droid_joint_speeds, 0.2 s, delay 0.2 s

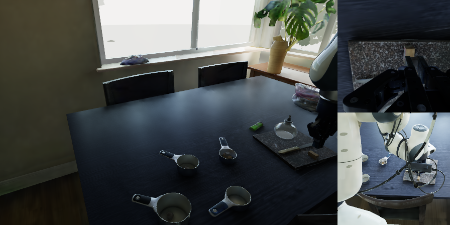R joints -12 32 -9 -132 16 162 -27, 462 -203 72, -2 1 -100, 15 99 1, 12. Camera 186 513 483, 79 -42 -45, -47 -88 0

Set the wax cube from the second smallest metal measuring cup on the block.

[0.01, -0.01, 0.00, -0.01, -0.01, 0.01, 0.00, 1.00]
